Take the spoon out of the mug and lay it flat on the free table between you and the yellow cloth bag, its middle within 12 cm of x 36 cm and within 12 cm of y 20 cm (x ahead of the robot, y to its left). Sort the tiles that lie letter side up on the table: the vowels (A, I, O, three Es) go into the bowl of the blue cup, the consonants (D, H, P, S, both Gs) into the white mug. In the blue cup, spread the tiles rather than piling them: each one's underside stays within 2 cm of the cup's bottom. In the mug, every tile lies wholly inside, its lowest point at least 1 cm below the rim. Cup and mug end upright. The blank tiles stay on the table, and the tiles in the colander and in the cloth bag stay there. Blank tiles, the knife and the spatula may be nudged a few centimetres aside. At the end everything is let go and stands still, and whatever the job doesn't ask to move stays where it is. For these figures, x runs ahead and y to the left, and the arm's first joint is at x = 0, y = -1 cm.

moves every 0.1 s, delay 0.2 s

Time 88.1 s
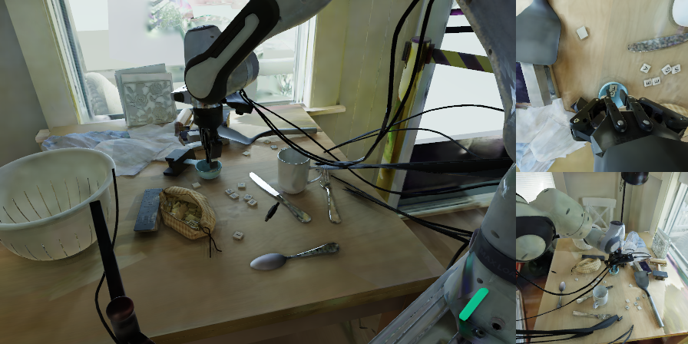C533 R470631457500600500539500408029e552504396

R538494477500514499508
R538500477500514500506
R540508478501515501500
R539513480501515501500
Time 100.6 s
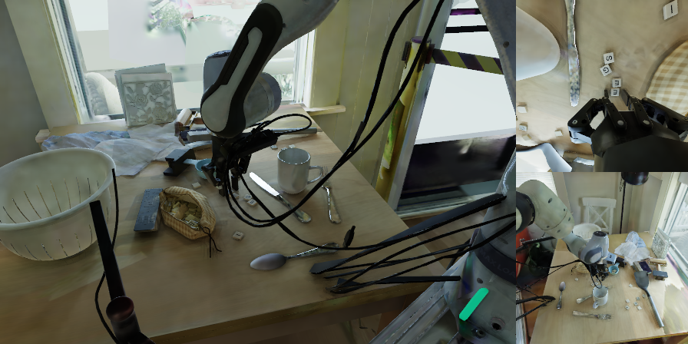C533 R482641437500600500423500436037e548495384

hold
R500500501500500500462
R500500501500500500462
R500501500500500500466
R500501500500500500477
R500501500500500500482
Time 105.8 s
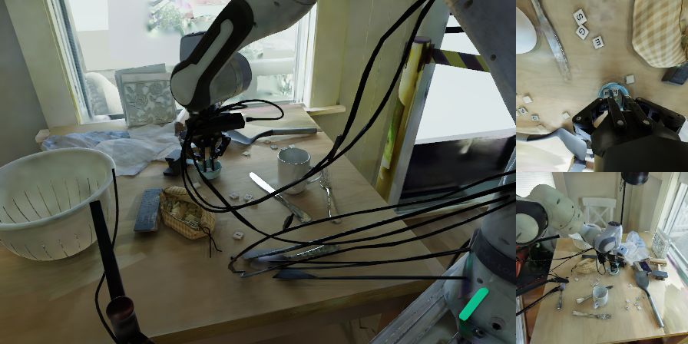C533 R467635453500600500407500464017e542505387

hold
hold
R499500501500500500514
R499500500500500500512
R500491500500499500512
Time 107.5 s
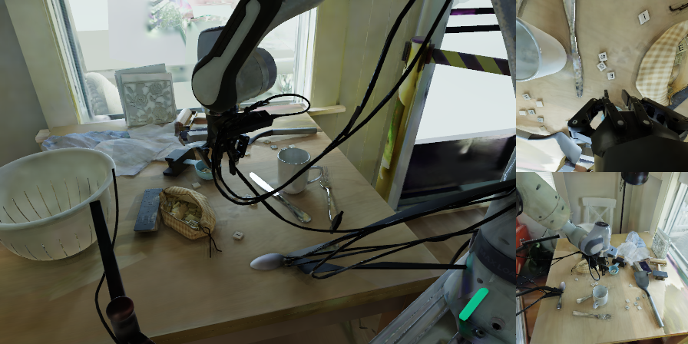C533 R481630437501600498418500442037e550489380

R504514494501492502500
R500513499501494502500
R497512502501495502500
R494513504502496502500
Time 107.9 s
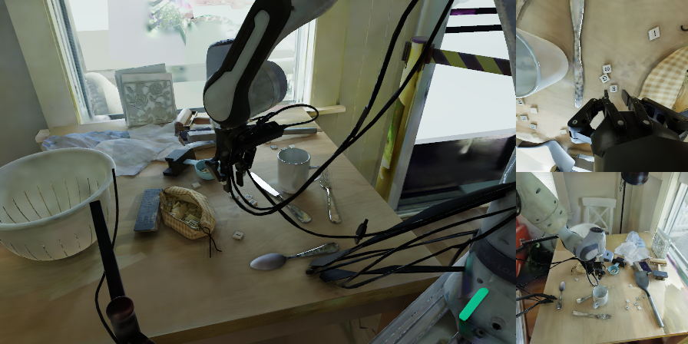C533 R486635432502600499424500435037e551489380

R493515504502497502500
R492516504502497501500
R492517504501497501500
R492515504501497501500
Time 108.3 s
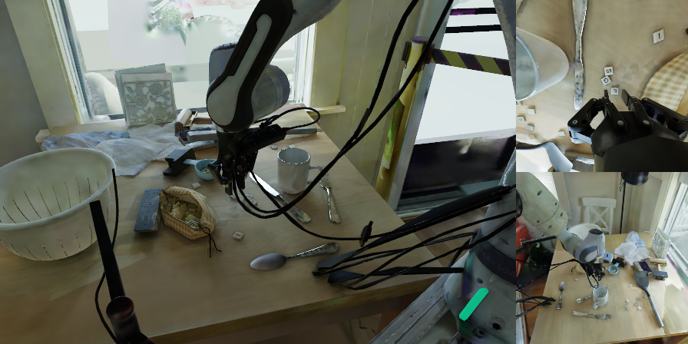C533 R487637431501600499425500433037e551489380

R490512505501498502500
R490509506
R489508506
R490507506
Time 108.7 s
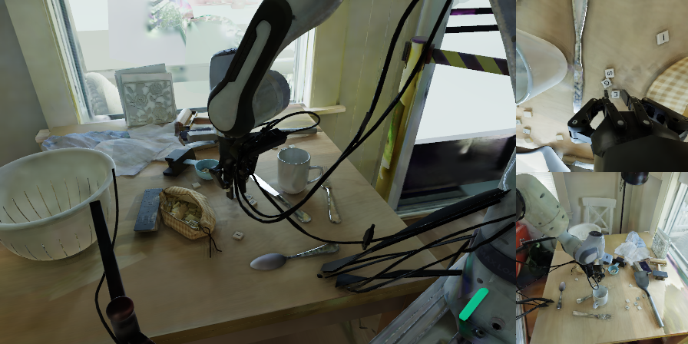C533 R487639431502600499426500433037e550490381

R490507506
R491506506
R493505505
R495503503
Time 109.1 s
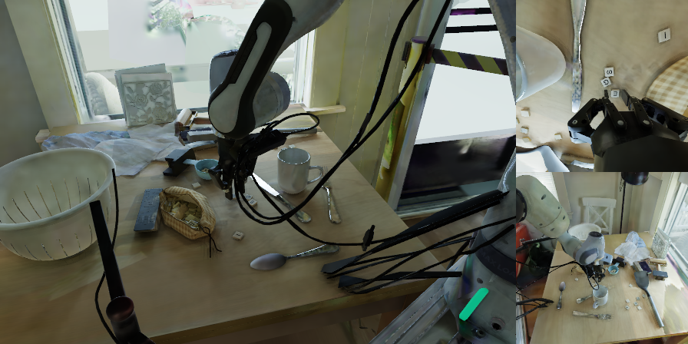C533 R486640431501600499427500432037e550491382

R497501501
R498500500
hold
hold
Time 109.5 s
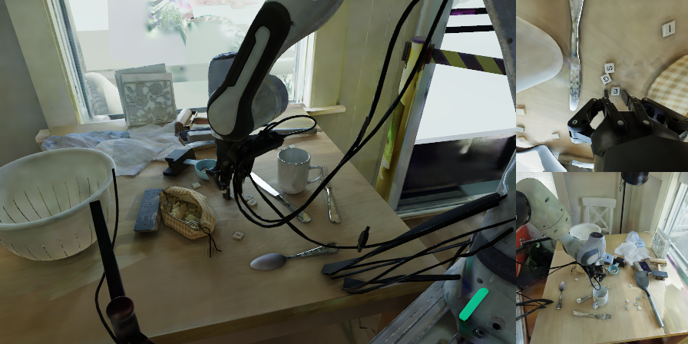C533 R485641433500600500427500431037e550493383

hold
hold
hold
hold
hold
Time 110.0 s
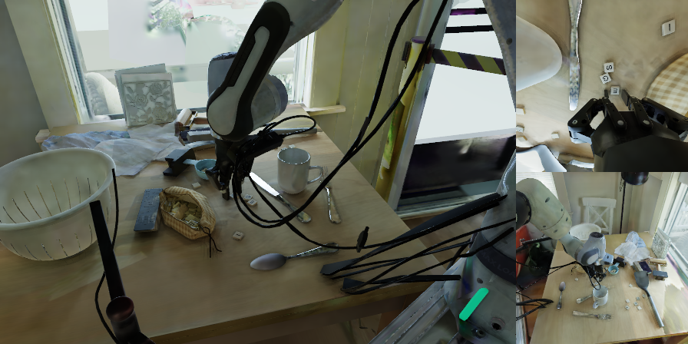C533 R484641433500600500427500432037e549493383

hold
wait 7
R501500499500500499462
R501501499500500499462
R501501499500500499466
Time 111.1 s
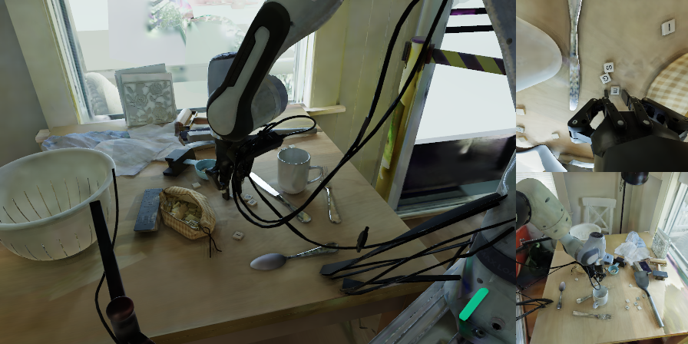C533 R484641433500600500427500432035e549493383

R502501498500500499477
R501502498500500500482
R502502499500500500482
R502491499500500500482
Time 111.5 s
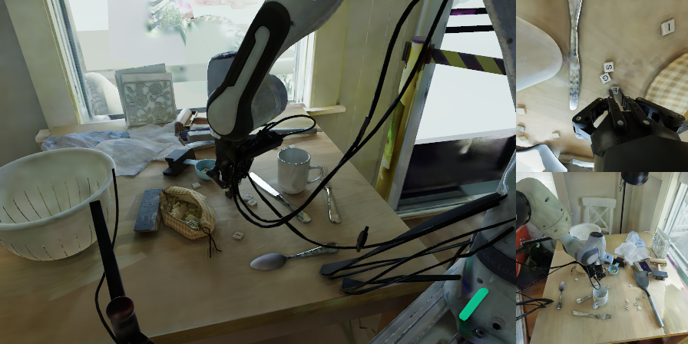C533 R484641433500600500427500432017e550492383

R502480500
R496469507500498500490
R490459514500495500490
R481459524500493500490
R475464532500491500490
R473472535500491500490
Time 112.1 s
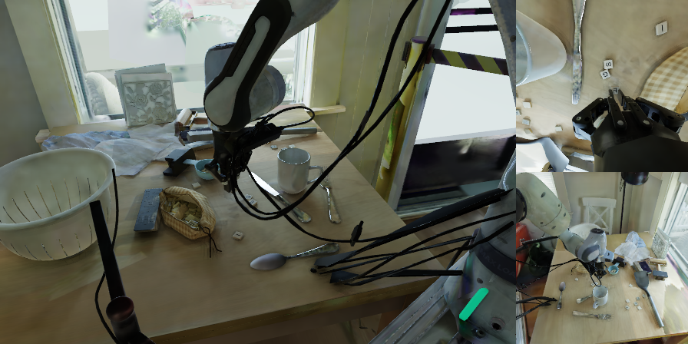C533 R483635434500600500428500431017e551491382

R471484539499491501490
R469494541499491501490
R469502541499491501490
R475506531499493501490
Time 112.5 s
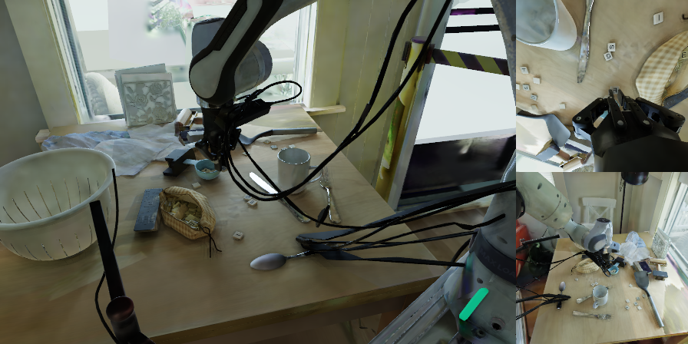C533 R477625443501600501432502426017e551491382

R478512525498493501490
R480514521498493501490
R482515520498494501490
R485512517499495502490
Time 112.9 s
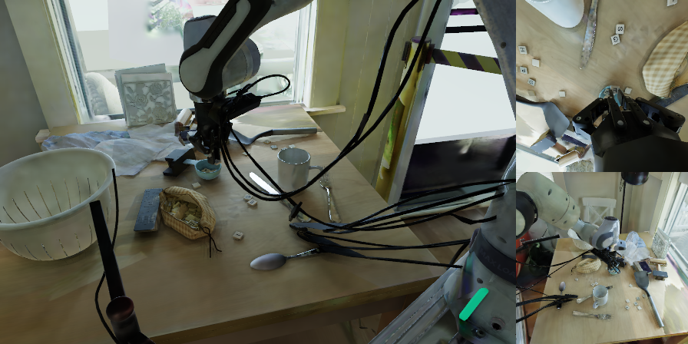C533 R472626451502600501436502423017e548497386

R489511513499496502490
R493510508499496502490
R495509506499496502490
R495509505499497502490
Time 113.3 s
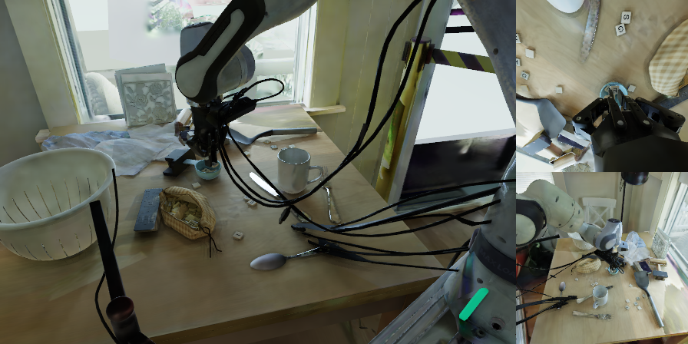C533 R469630454502600501438502421017e546502389

R495509505499497502490
R495509505499497503490
R495508505499497503490
R495508506499497503490
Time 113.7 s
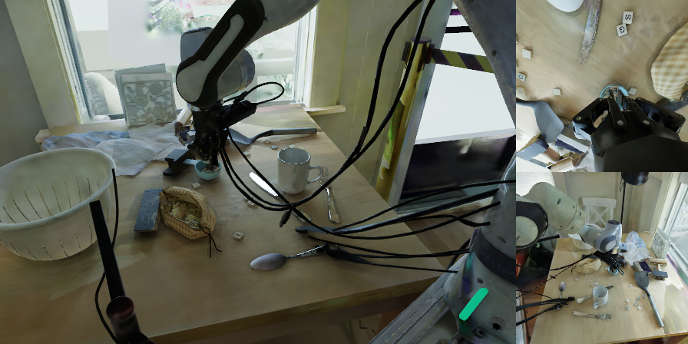C533 R470633453503600500439502421017e546503389

R495508506500497503490
R495508506500497503490
R495508506500497503490
R495508506500498503490
R495508506500498503490
